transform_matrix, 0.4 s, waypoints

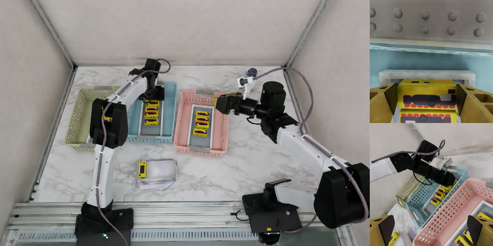R 331 -138 239, 57 79 -22, 56 -57 -60, 82. L 523 113 30, 36 -3 -93, -11 -99 -1, 60. Camera -118 41 856, 50 -7 -86, -11 -99 1
right matrix: 0.601 0.564 0.567 0.331 -0.215 -0.569 0.794 -0.138 0.770 -0.599 -0.220 0.239; gripper: 0.082
left matrix: 0.927 -0.114 0.356 0.523 -0.110 -0.993 -0.033 0.113 0.358 -0.008 -0.934 0.030; gripper: 0.060

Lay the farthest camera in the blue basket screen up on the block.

right matrix: 0.560 0.608 0.562 0.320 -0.219 -0.546 0.809 -0.128 0.799 -0.576 -0.172 0.241; gripper: 0.070
left matrix: 0.878 -0.112 0.465 0.523 -0.062 -0.991 -0.122 0.110 0.475 0.078 -0.877 0.125; gripper: 0.049
